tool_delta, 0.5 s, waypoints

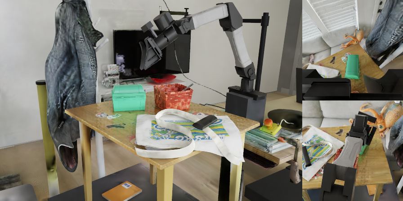R -27 196 1159, -78 55 -30, -25 18 95, 74. Camera 367, 0 28 96, 100 0 0

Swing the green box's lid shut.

done
